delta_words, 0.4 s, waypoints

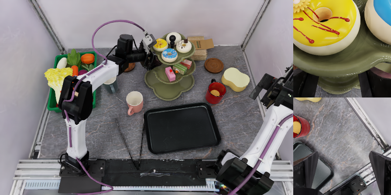R 435 686 367, 39 75 53, 80 1 -60, 92. L 14 745 652, 87 31 40, 42 -1 -91, 61. Camera 940, -4 86 50, 100 5 0

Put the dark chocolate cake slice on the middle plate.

R right 0 open 1 L right 1 down 19 away 2 tipnear 1 tipleft 1 close 15
